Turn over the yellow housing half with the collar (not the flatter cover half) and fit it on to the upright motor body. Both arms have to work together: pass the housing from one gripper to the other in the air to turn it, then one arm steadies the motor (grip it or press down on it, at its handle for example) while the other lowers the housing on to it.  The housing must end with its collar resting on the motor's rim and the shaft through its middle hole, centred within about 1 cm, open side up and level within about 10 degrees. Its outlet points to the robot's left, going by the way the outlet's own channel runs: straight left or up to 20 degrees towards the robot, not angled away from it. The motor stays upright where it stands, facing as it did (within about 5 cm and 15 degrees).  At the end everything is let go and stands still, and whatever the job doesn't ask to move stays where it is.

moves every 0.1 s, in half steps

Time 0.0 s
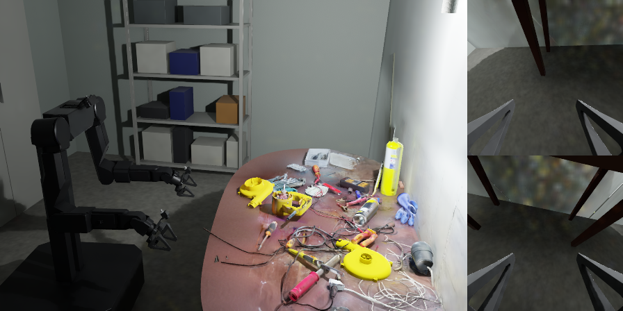C520 R439739643582554482489485402099e322715649 L449742783582556505495515401099e333715796

R508462517502500498500 L490468481498504498500 B500500501
R513430529504500496500 L486426461493508495500
R524392542505498486500 L485396445493512489500
R529386552505498486500 L485392439491512487500
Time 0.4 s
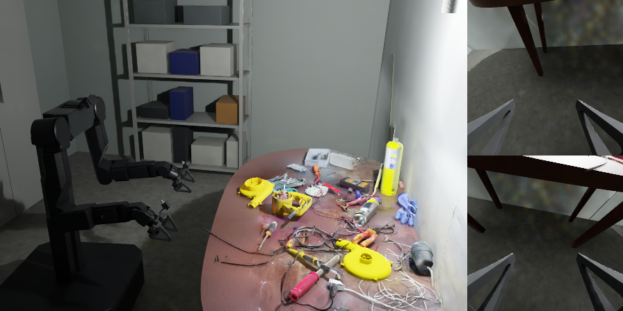C520 R441727647583553483489487402099e324716651 L446732778582557500490514402099e332715796

R525392550505498488500 L480396437489512487500
R524394548505498488500 L478400436489512489500
R524394546505498488500 L478400436489512491500
R522392546505498488500 L478396436489512489500
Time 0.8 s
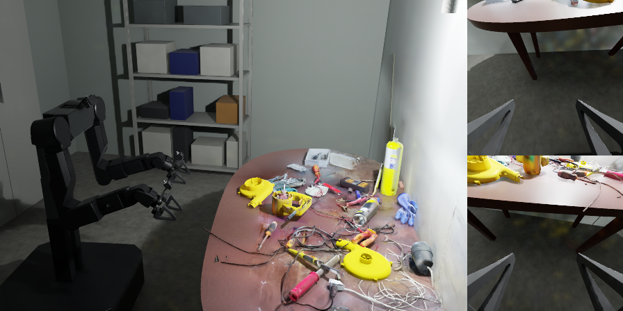C520 R445708656586549487490492401099e332715656 L441716768583556492484510402099e332716795

R522394544503498488500 L480392437489512487500
R522394546505498486500 L480392435487512487500
R520396546505498488500 L484388437489512487500
R518396547505498490500 L484384437489512485500
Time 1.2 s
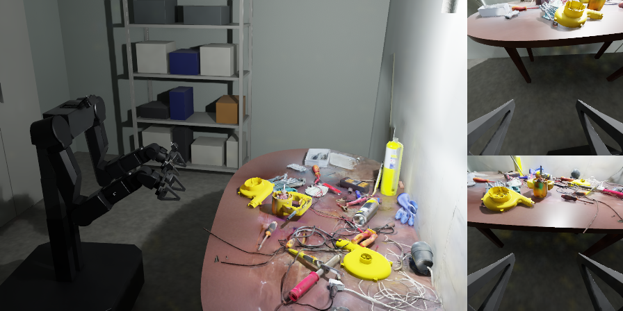C520 R448689665589545489491495401099e343713660 L437701758583554484477506403099e335716791

R520394544505498488500e569478510 L482384437489512485500
R520394544505500488500e573472506 L478390438487514487500
R520398544501498490500 L480388437487514485500
R520398542503498490500 L479388442489512487500
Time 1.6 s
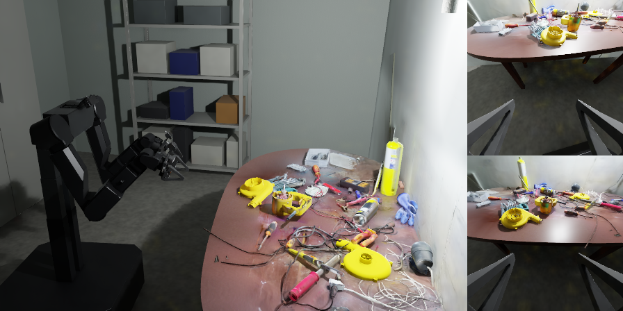C520 R452670673591540491491499400099e356709662 L433684747583550475470502405099e342716785

R511436531503498492500 L486422459491508489500
R503474514e516492501 L496454480493504489500
R498506498e499500492 L497484494
R500508498 L500486496
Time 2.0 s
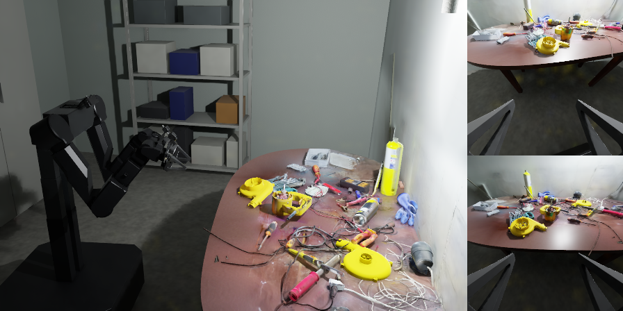C520 R454662677593536493493501400099e361706664 L432677744584547472468501405099e347715782

R499508494 L500486496
R499508494 L498488496
R500508496 L498490496
R500508496 L498494496
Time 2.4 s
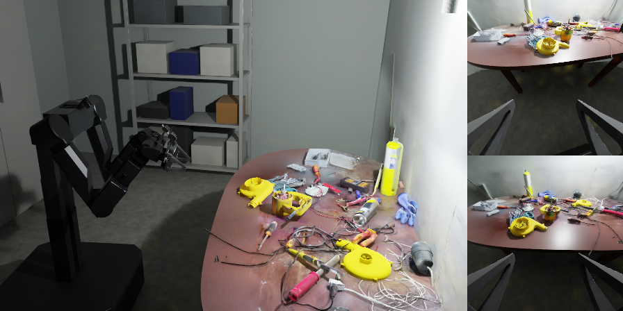C520 R453662677593536493493501400099e361706664 L432677744584546472468501405099e347715782

R500506496 L500496496
R500504496
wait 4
B505499500
B510498500
B514497500
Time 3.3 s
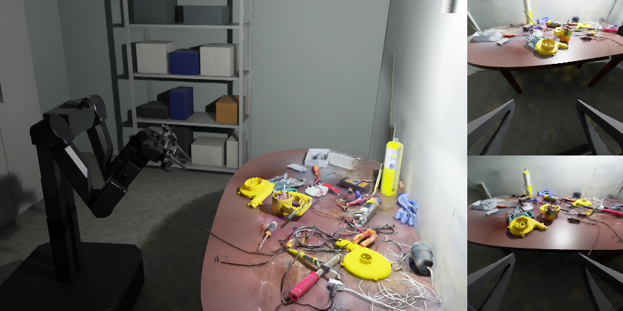C520 R454663677593536493492500400099e362706664 L432676744584546471468501405099e348715782

B518496500
B520495500
B520494500
B520494500
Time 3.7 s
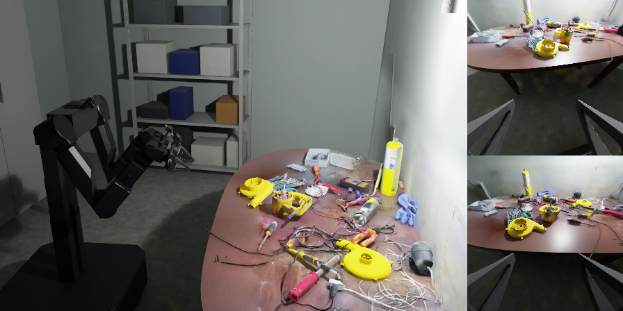C520 R458663675593536493492500400099e366706663 L437676742584546471468501405099e352715781

B520494500
B520495500
B520495500
B520495500
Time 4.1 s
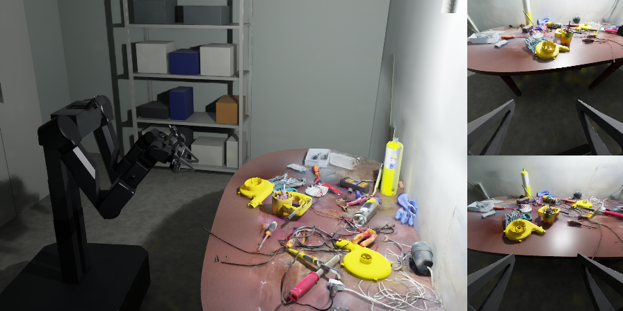C520 R463663674593536493492500400099e371706661 L442676741584546471468501405099e357715779

B520495500
B520494500
B520494500
B520494500
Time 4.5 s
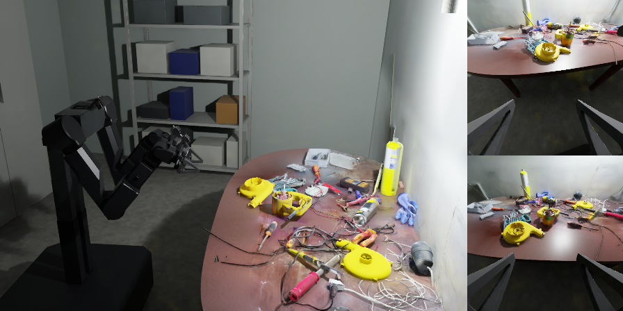C520 R468663672593536493492500400099e375706660 L446676739584546471468501405099e361715777

B520494500
B520495500
B520495500
B520495500
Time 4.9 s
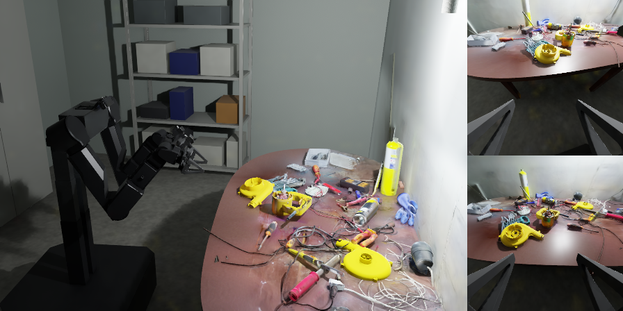C520 R473663671593536493492500400099e380706658 L451676738584546471468501405099e366715776

B520495500
B519494500
B519494500
B519494500
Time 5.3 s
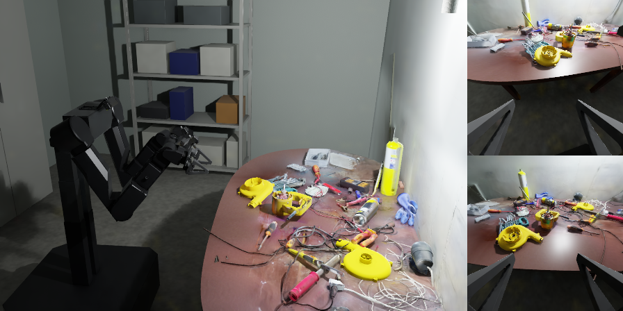C520 R477663669593536493492500400099e385706657 L456676736584546471468501405099e371715774

B520495500
B520495500
B520495500
B520495500
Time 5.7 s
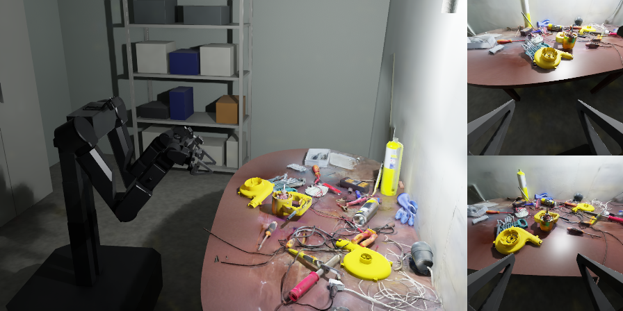C520 R482663668593536493492500400099e389706655 L460676735584545471468501405099e375715773

B520494500
B520494500
B520494500
B520495500
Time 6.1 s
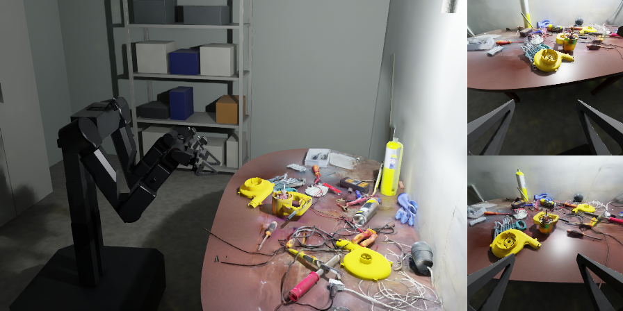C520 R487663666593536493492500400099e394706653 L465676733584545471468501405099e380715771

B520495500
B520495500
B520495500
B520494500
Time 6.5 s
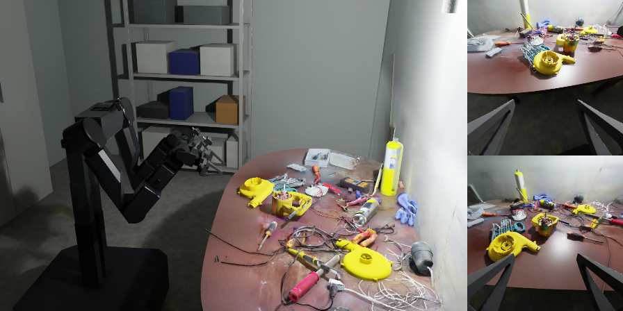C520 R491663665593536493492500400099e399706652 L470676732584545471468501405099e385715770

B520494500
B520494500
B520494500
B520495500
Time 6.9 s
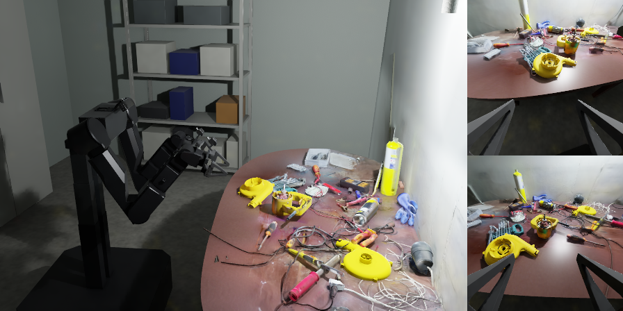C520 R496663663593536493492500400099e403706650 L474676730584545471468501405099e389715768

B520495500
B520495500
B519495500
B519494500
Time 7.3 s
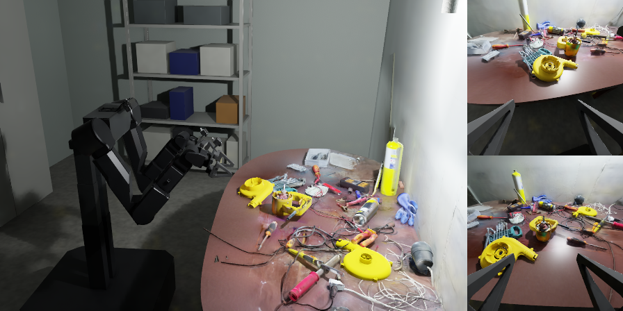C520 R501663661593536493492500400099e408706649 L479676728584545471468501405099e394715767

B519494500
B520494500
B520495500
B520495500
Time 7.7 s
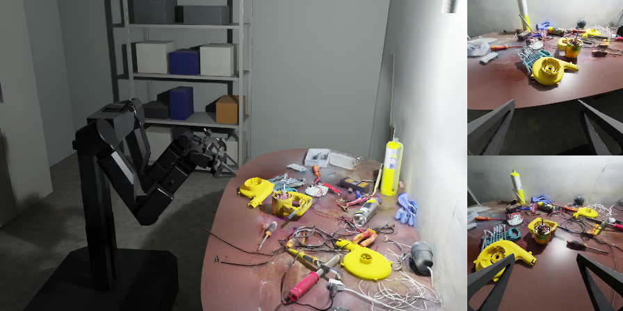C520 R505663660593536493492500400099e413706647 L484676727584545471468501405099e399715765

B520495500
B520495500
B520494500
B520494500
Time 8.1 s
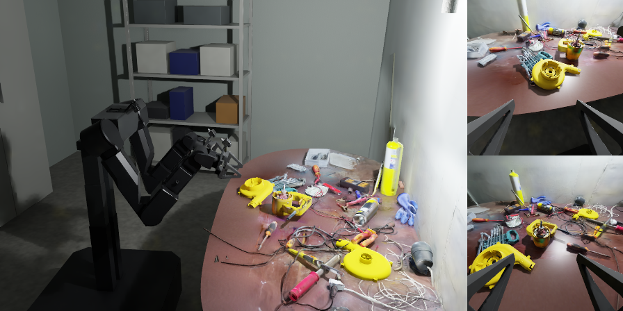C520 R510663658593536493492500400099e417706646 L488676725584545471468501405099e403715764

B520494500
B520494500
B520495500
B520495500
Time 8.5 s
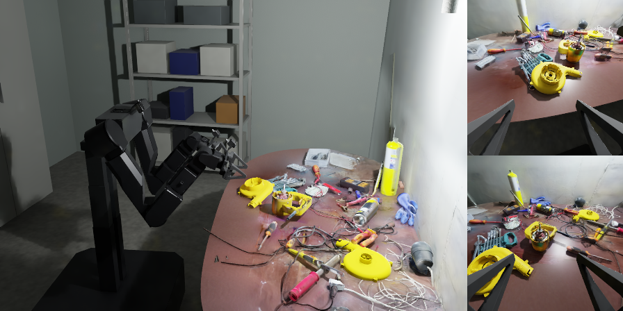C520 R515663657593536493492500400099e422706644 L493676724584545471468501405099e408715762

B520495500
B520495500
B515496500
B510497500
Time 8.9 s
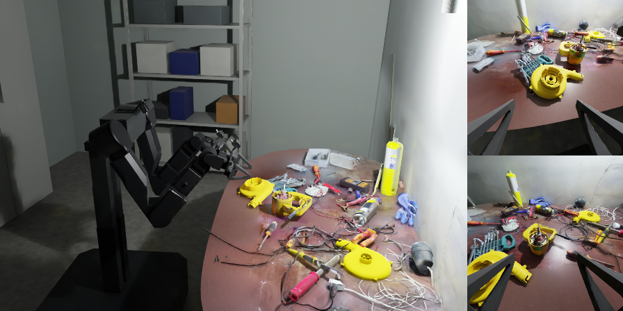C520 R519663656593536493492500400099e426706643 L497676723584545471468501405099e412715761

B505497500
hold
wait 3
R516502501500494504500 L523514486503492506500
R532504501501490508500 L546526470507486511500
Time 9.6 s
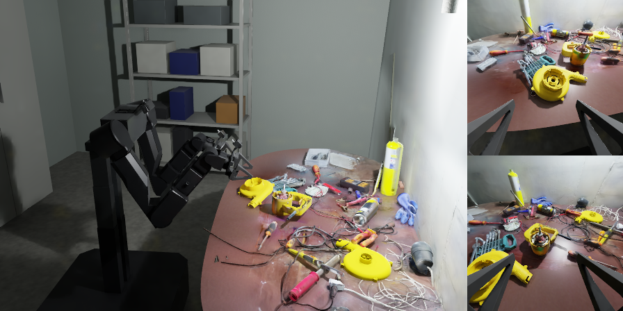C520 R520663657593538496496501400099e428705642 L500676722585547476472502404099e415715758

R542502494499490510500 L556532451505488514500
R545504490499490512500e536470457 L556538455507488515500e551484467
R545508488499490512500e534468455 L555542459510486517500e552480477
R543508486497492510500 L553538463513488515500
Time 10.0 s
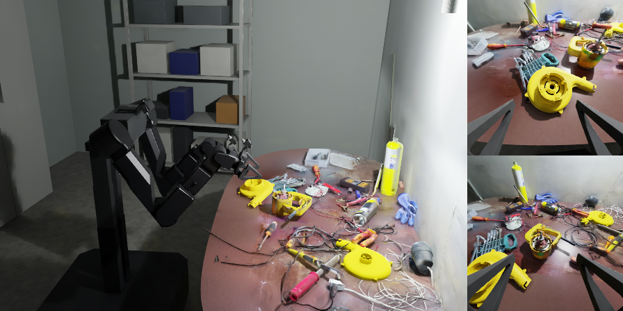C520 R528663655590544503503501400099e434700636 L511681714583554488483504402099e424712750

R528508498499494506500 L534528471507494511500
R522508498501494506500 L526526476505494510500
R522508496501494508500 L529524485507492507500e532486501
R523502492499496506500 L528522479505494510500e537482507
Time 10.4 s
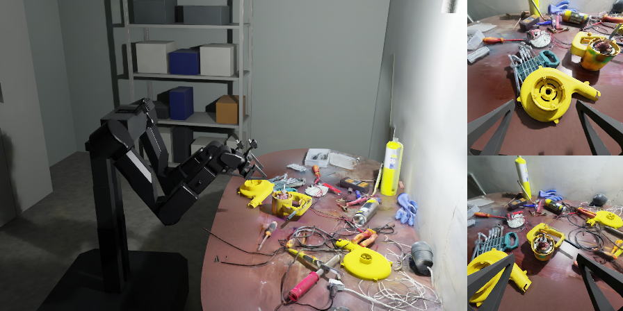C520 R532664656588547508509501400099e437697634 L516685708580559492487504401099e429710745

R520502496498496504500e514482477 L525518486509496507500
R516506495500498504500e510486477 L522520500508494505500
R513506493498498504500 L516522501507494505500
R512504501498496504500 L514516497504496504500e521490512
